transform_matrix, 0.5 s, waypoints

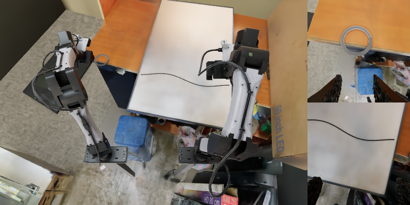R 268 -272 319, 47 1 -88, 2 -100 0, 94. L 508 361 139, 59 -13 -80, -18 -98 3, 42. Camera -162 -16 899, 45 1 -89, 1 -100 -1
right matrix: 0.883 0.017 0.469 0.268 0.016 -1.000 0.005 -0.272 0.469 0.003 -0.883 0.319; gripper: 0.094
left matrix: 0.787 -0.179 0.590 0.508 -0.126 -0.983 -0.131 0.361 0.603 0.029 -0.797 0.139; gripper: 0.042

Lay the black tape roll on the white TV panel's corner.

left matrix: 0.721 -0.241 0.649 0.608 -0.170 -0.970 -0.172 0.390 0.672 0.014 -0.741 0.055
